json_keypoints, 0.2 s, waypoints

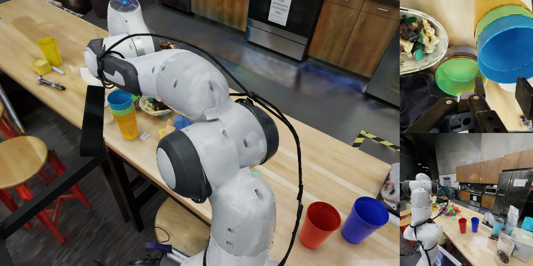R 413 576 265, 17 33 -93, -84 54 4, 35. Camera -196 -18 871, 61 31 -73, 44 -90 -1
{"arm": {"points": [393.2, 536.0, 376.7, 436.1, 561.4, 264.1, 390.1, 590.8, 266.5]}}

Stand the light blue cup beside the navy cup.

{"arm": {"points": [394.4, 537.9, 376.2, 437.7, 563.6, 263.9, 391.4, 593.1, 266.3]}}
